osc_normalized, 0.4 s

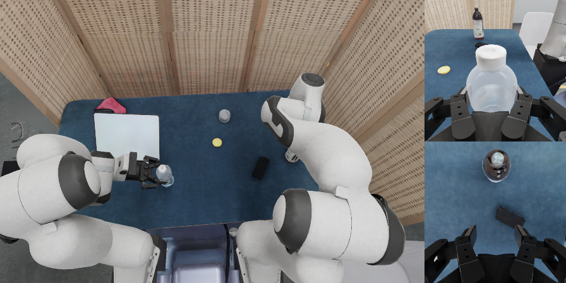R 421 -346 249, -1 1 -100, -100 -5 1, 56. L 285 138 151, 5 -90 -42, -100 -5 0, 56. Camera -82 -31 1149, 46 -3 -89, -2 -100 2

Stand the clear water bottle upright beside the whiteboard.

[0.004, -0.345, -0.032, 0.000, 0.000, 0.000, -0.33, -0.149, 0.254, -0.140, 0.000, 0.000, 0.000, 0.62]
